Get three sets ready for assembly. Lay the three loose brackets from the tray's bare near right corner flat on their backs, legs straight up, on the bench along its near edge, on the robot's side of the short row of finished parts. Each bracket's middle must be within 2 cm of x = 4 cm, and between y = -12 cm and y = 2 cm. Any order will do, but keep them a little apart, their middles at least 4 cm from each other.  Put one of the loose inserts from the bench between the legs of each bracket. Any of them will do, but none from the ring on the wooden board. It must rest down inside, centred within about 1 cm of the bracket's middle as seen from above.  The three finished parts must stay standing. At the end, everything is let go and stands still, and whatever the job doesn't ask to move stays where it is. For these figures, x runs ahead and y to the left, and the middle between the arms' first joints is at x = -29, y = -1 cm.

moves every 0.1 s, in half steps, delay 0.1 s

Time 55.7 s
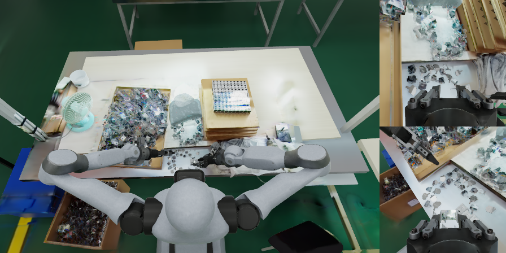C559 R507808371442579518556522580034e622701331 L472806387565569532575436484031e374690322

R514508491497504484490 L508514502507498522500
R514508491497502484490 L508514502507498520500
R516510491495502482490 L506516502509498520500
R516508493497504482490 L504520498507498522500
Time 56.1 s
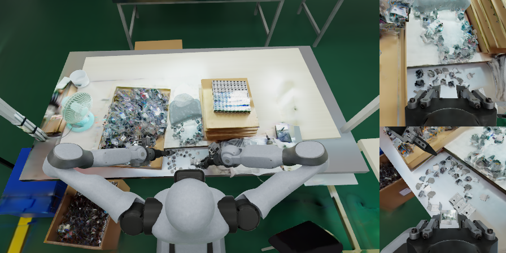C559 R511810369453587517561518577034e618696334 L471809389552576539585451483031e380686328

R516508493497504482490e461458528 L506518498507498522500
R514512491495502482490e453452532 L506518500507498522500
R516516495497502482490 L506520498507498522500
R510510498498502490490 L508512496503500512500
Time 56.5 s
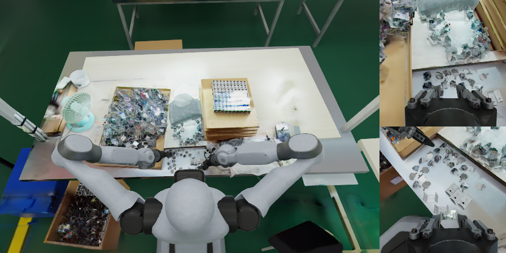C559 R514813367465592516565512575034e611689339 L471813391537581545593467483031e387684335

R506508498498502492490e467472519 L508510492502500508492
R506510498498502490490e457466522 L502510498503498512492
R508510502498502490490 L506512496503500512500
R506508502498502492490 L506510496504500510504e519508523
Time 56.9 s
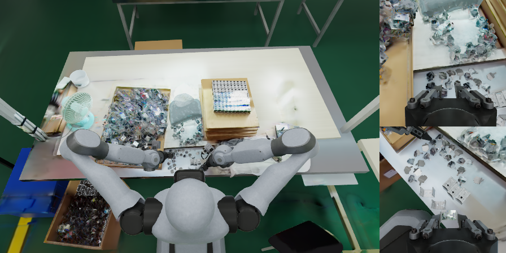C559 R515815366471595515567509574034e605685343 L471815391530583547595475483025e393683341

R504508502498502492490 L502510496504498510500e517510521
R500510500498502492490e461478520 L506510496504500510500
R500510500498502492490e457478520 L506510496504500510500
R504510502498500492490 L504510496504500510500
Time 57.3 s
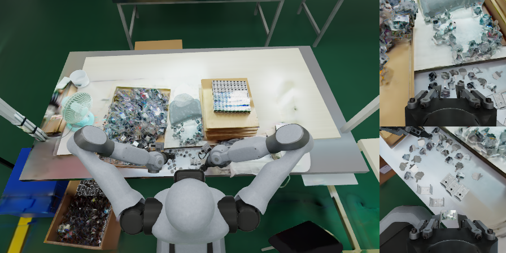C559 R516816366477596514568506573034e599682346 L471817391523583551597483484029e398684346

R502510504498502492490 L504510494504500510500
R502510502498502492490 L504510494504498510500
R498510500498500494490 L504510494502498510500
R498512500498502494490e459486516 L504512494502500510500
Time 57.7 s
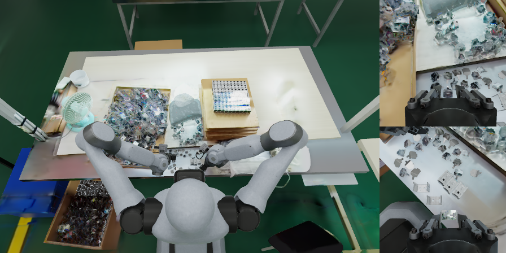C559 R517818366482597513569503572034e593680349 L471819391516583553598491485029e404685351

R498512500498502492490e453482518 L504510498504500510500e525518523
R500510502498502492490 L504510498504498510500e525520523
R500508506 L506510498504498508500
R496510502500500496490 L506510498
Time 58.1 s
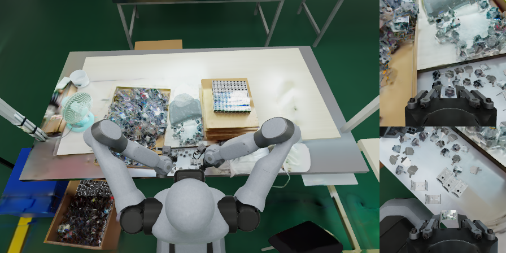C559 R517820366487598512570501571034e587679352 L471821391509583556599499486029e409687355

R498512500e477498511 L502510498
R494510500 L502510500
R498512500 L500512498
R498512500 L500512498e492518506
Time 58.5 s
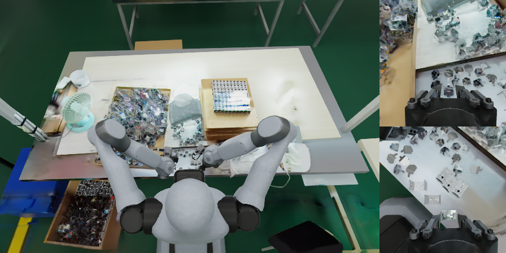C559 R517822366488598512570499571034e585679353 L471823391509583556599499486029e411689357

R500512500 L500512498e490520504
R500508502 L500506498
R498504502
hold
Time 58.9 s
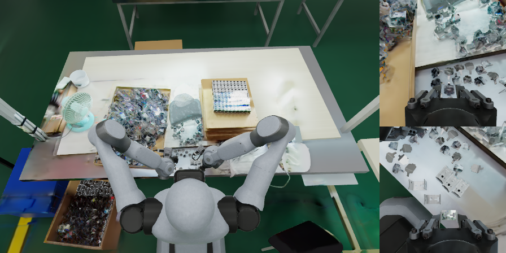C559 R517823366488599512570500571034e584680354 L471824391508583556599500486029e411691357

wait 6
R500506500 L502506500
R500510498 L504512502
R502516498 L504518504
R504520500500502500490 L502520504
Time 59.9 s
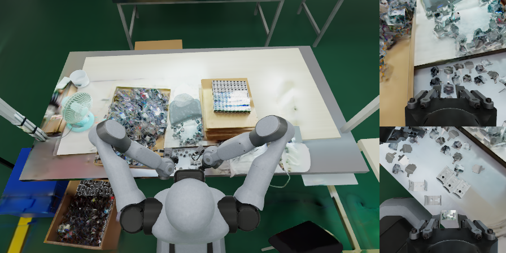C559 R516825366488598512570500571034e584681355 L472826391509583555599499486029e411693358

R504514500500502500514 L500516502
R504504500500500500514 L498512502
R504500502500500500512 L500506502500502502471
L500504502500502502471e494508500
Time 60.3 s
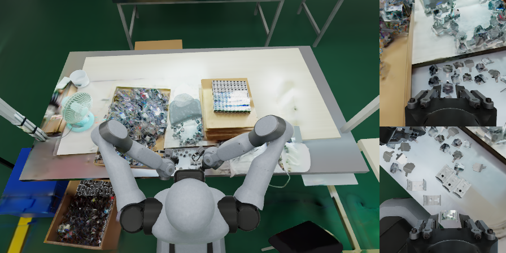C559 R516827366487598512571500571046e583683356 L472828391509583555599500485021e411695359

L498502502500500500480e490508500
L498502502500498500480
L498502500500500500480
R500490500
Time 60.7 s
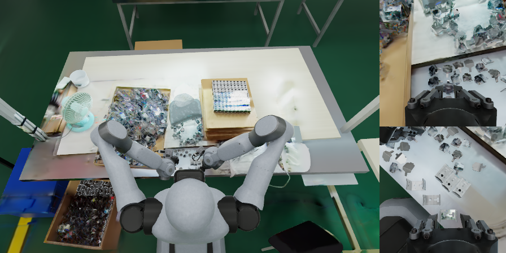C559 R517827366488598512571500570046e584682356 L472828391509583556599500485021e411695359

R500480500
R498474498 L498496500
R498474498 L498492500
R498474498500500504500 L498482500
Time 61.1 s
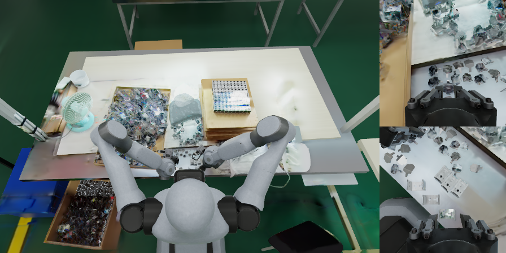C559 R517823367488598512571500570046e586680353 L472828391509583555599500485021e410695359

R498476498500502506500 L500476500
R502476498500502508500 L504472500498504502490e481482483
R504476496498504510500 L506472498494508502490e479478479
R508478496498504510500 L510470498494510502490
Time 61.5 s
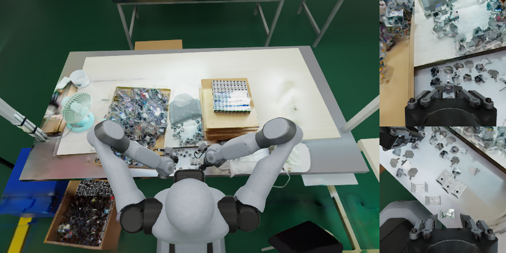C559 R517818367482598512572505569046e591677349 L472824390509585552598501482021e408691356

R510478498498504510500e528484467 L510472496494510504490
R512480497498504510500e526482467 L516476491494512504490
R516480501500504508500 L518480491494512502490
R516482497500504508500 L519484487494512502490
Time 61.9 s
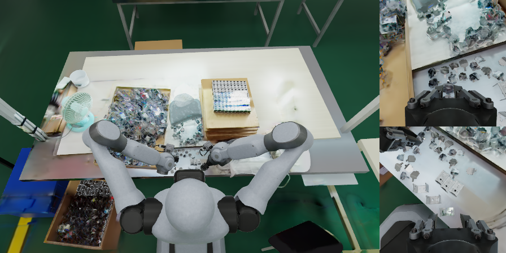C559 R520813366476596511573511567046e598675342 L474820388510588547597503474021e408686354

R514482497500504510500 L519486487494510504490
R514482495498504510500 L521488483492510504490
R516482497498504510500e526490463 L523488485494512504490e498496496
R516482497500504510500e522486463 L521488489494512504490e496498498
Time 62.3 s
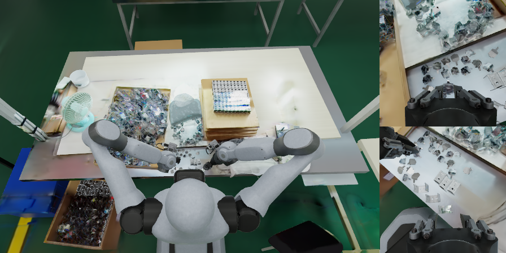C559 R522810366469595511574517565046e605675334 L477819384510591541594504467021e408683353

R518482499500504508500 L521490487494512502490
R516482497498504510500 L521488489494510502490
R516482499500504510500 L521488487494512504490
R516484499500504510500e518492463 L523488489494512504490
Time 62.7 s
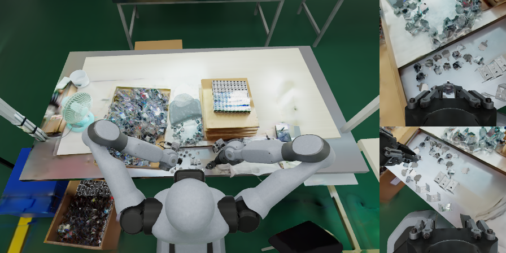C559 R526806366463592511575522563046e610674326 L480817381511593534591504459021e409683352

R514484497498504510500e510486466 L521490487494510504490e500502500
R518484499498504508500 L521490487494512502490e496506502
R518482501500504508500 L521490485492512502490
R518482501500504510500 L519490489494510504490
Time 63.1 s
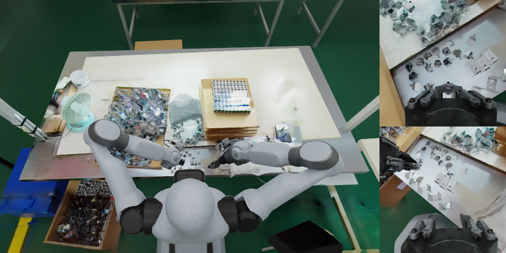C559 R529803365457590511574528561046e614674319 L483816377511596527587504452021e410682353

R516482501500504510500e506488466 L520488491494510504490
R516482503500506510500e497478470 L521490487494512504490e504504504
R520482503500504508500 L521490489494512502490e500508504
R520484501500504508500 L521492485492510502490
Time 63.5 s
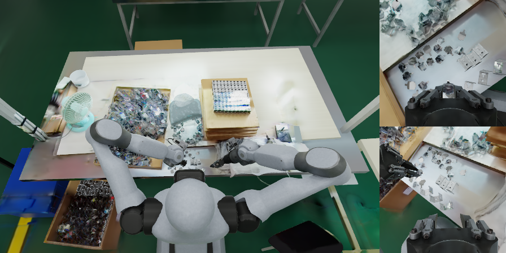C559 R532799365451586511573534559046e617673312 L486815373510597521583504445021e412681353

R518482501500506508500 L521490487494510504490
R516482501498506510500e495484474 L518490491496510502490
R516482501498504510500e489478479 L514492495496508502490
R522484503500504506500 L510494496498506502490
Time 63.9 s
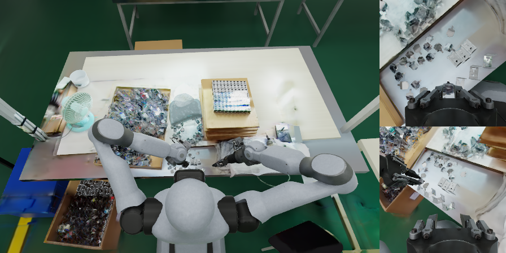C559 R535795364445583511572540556046e619672305 L489814371509598516580503440021e414681354

R520484503500504508500 L512494497498504500490
R518482503500504510500 L510494494498504500490
R518484503500504508500e493486482 L510494496498504500490
R512490503500504506500e486480493 L508496498
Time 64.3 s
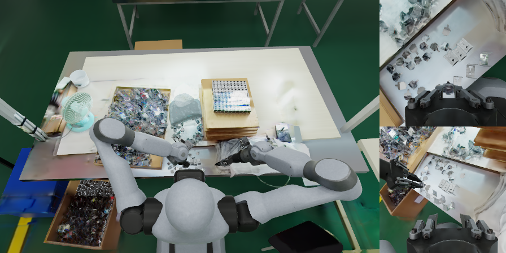C559 R538792364440579512571545554046e619671301 L490813369508599513578502437021e416680354

R512492501500504504500 L508496500500504500490
R510490500500504506500 L508496498
R512488503 L508496498500504502490
R512490503500502504500 L508496496498504502490
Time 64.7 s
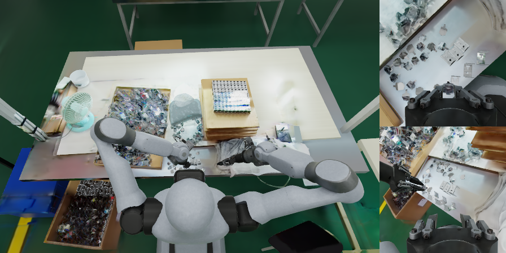C559 R540790364438577513570548552046e618669299 L491813368508599512577502436021e417680355

R510490502500502506500 L510496496498506502490
R506494500 L508496498
Re490490506 L508498498
Re490488508 L508498496498504500490
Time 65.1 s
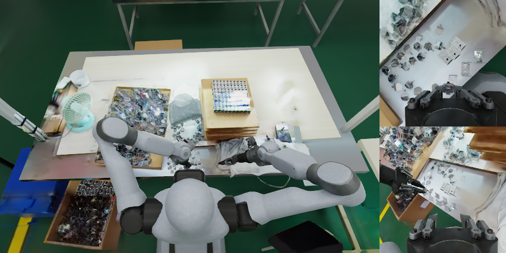C559 R541788364436575514569550552046e618669297 L492813368507599511575502434021e418680355

L508500494496506500490
L510502496
L508506498498504502490
L506508498498506502490
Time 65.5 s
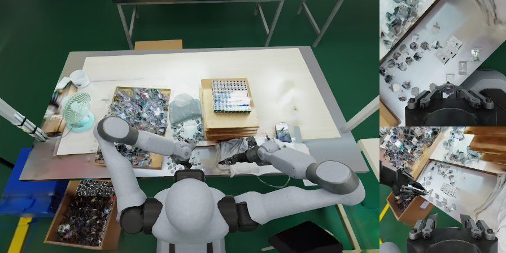C559 R541789364436576514570550552046e617668298 L493814366506599508573501432021e419681356

L506508502
L504508502498502500490
L502508500
L500508502
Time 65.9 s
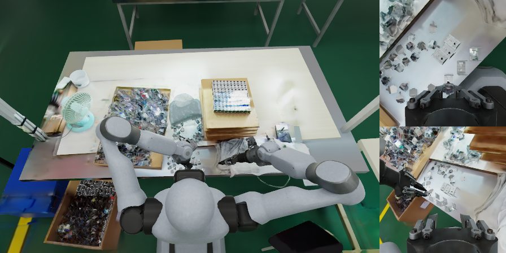C559 R541789364436576514570550552046e617668298 L493816366506600506572500431021e421682357

L500510502
L502506502
hold
hold
